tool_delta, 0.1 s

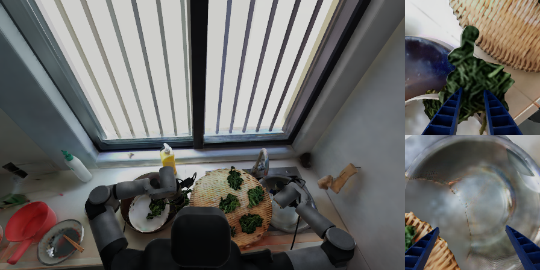R 489 1068 486, 32 88 35, 79 -4 -61, 100. L -122 1007 452, 9 98 15, 69 4 -73, 31. Camera 1367, 1 73 69, 100 -1 0

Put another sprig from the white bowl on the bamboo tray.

R500500500500500500499 L537532534501501505494
